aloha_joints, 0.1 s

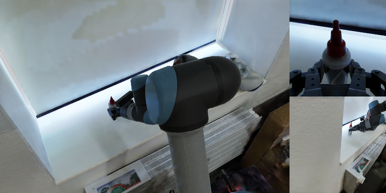R joints -182 -59 102 -10 65 -195, 642 214 82, 77 39 -51, 45 -89 0, 39. Camera -83 330 933, 64 -24 -73, -37 -93 -1
[-3.176, -1.023, 1.785, -0.170, 1.142, -3.408, 0.45]

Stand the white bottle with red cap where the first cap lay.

[-3.179, -1.056, 1.781, -0.137, 1.139, -3.410, 0.00]
